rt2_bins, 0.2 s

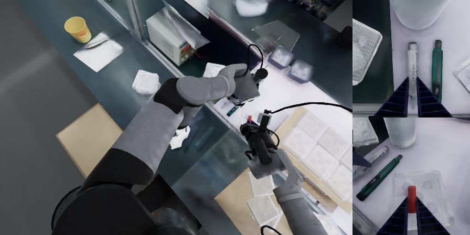R 534 100 19, 63 44 -64, 58 -82 0, 16. L 547 239 18, 31 0 -95, 0 -100 0, 16. Camera 139 201 751, 18 21 -96, 74 -67 0

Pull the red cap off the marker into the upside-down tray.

0 128 129 128 129 128 128 255 127 128 128 128 128 128 255
